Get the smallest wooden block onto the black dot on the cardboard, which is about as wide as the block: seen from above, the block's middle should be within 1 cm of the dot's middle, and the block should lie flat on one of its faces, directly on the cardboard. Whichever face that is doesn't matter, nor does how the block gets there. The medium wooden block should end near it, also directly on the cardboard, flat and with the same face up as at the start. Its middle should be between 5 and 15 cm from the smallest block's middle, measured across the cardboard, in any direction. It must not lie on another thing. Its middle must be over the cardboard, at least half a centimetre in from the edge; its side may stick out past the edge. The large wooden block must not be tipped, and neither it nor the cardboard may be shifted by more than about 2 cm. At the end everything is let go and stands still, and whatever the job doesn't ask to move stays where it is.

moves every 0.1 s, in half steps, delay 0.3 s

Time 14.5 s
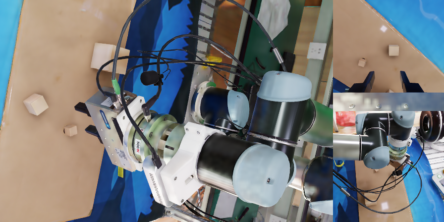C645 R602627193500600500536500407048

hold
hold
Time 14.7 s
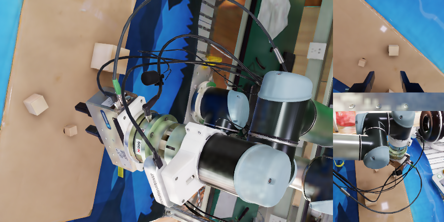C645 R602627193500600500536500407048

hold
hold
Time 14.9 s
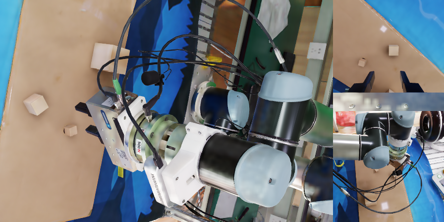C645 R602627193500600500536500407048

hold
hold
